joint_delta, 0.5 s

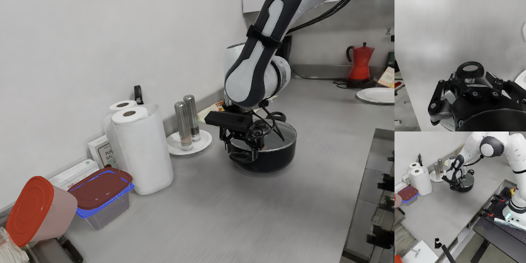R joints 15 39 -11 -117 17 154 82, 584 44 100, 1 4 -100, 100 -1 1, 87. Camera 258 596 529, 60 -66 -45, -78 -62 -13

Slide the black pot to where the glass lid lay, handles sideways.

R570476465510466456571501
